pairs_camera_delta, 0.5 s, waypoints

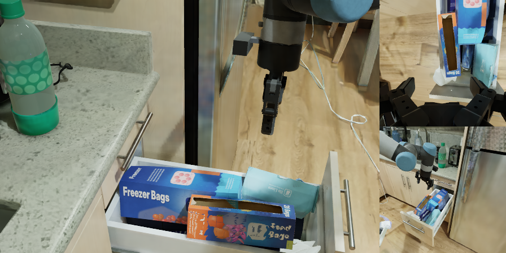R 152 -9 816, -6 92 39, 25 -36 90, 85. Camera 511, 0 -80 -60

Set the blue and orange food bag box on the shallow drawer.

position x=-10 y=+93 z=+83 rotation rx=-2.1 ry=-7.0 rz=-3.1
